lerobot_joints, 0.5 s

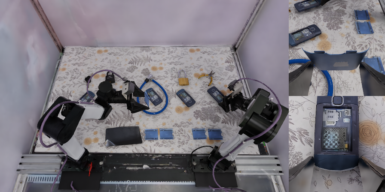R joints -38 98 42 -6 -53 -60, 330 -416 33, 72 45 -53, 57 -82 7, 57. L joints -28 95 33 63 62 -4, 252 3 167, 0 -100 -1, -100 0 2, 58. Camera -176 -5 950, 50 2 -86, 1 -100 -2
{"right_j1.pos": -38.2, "right_j2.pos": 98.3, "right_j3.pos": 42.5, "right_j4.pos": -5.8, "right_j5.pos": -52.8, "right_j6.pos": -60.5, "right_grip.pos": 67, "left_j1.pos": -28.0, "left_j2.pos": 95.0, "left_j3.pos": 33.3, "left_j4.pos": 63.3, "left_j5.pos": 62.0, "left_j6.pos": -4.1, "left_grip.pos": 68}

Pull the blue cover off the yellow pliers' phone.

{"right_j1.pos": -37.8, "right_j2.pos": 100.9, "right_j3.pos": 40.7, "right_j4.pos": -6.6, "right_j5.pos": -56.7, "right_j6.pos": -62.1, "right_grip.pos": 18, "left_j1.pos": -27.6, "left_j2.pos": 93.9, "left_j3.pos": 34.0, "left_j4.pos": 61.5, "left_j5.pos": 62.0, "left_j6.pos": -4.2, "left_grip.pos": 20}
